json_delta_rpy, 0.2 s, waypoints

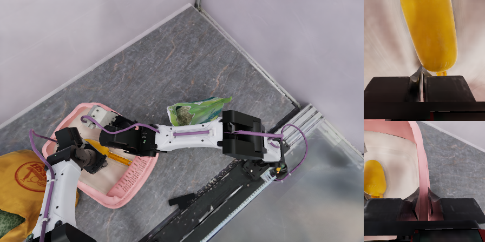R 444 60 112, 86 12 -49, 27 -93 24, 14. L 376 210 18, 14 1 -99, 21 -98 2, 0. Camera 147 -2 801, 21 -16 -96, -62 -78 0

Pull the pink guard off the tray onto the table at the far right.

{"right": {"position": {"x": 5.0, "y": 5.9, "z": 31.8}, "rotation": {"roll": 1.7, "pitch": -1.7, "yaw": 0.0}, "grip": 0.00}, "left": {"position": {"x": -2.2, "y": 5.2, "z": -9.0}, "rotation": {"roll": 1.1, "pitch": 0.5, "yaw": 0.5}}}
